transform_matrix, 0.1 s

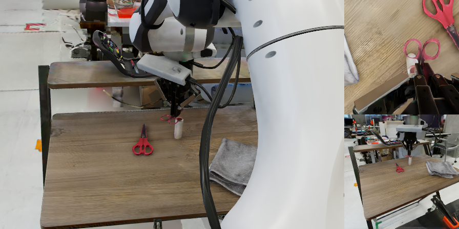R 706 77 93, 0 0 -100, 62 78 0, 7. Camera -254 204 704, 83 -10 -54, -9 -99 5
matrix: -0.781 0.624 -0.003 0.706 0.624 0.781 0.002 0.077 0.004 0.000 -1.000 0.093; gripper: 0.007

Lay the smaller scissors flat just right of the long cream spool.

matrix: -0.846 0.533 -0.003 0.716 0.533 0.846 0.001 0.041 0.004 -0.001 -1.000 0.107; gripper: 0.000
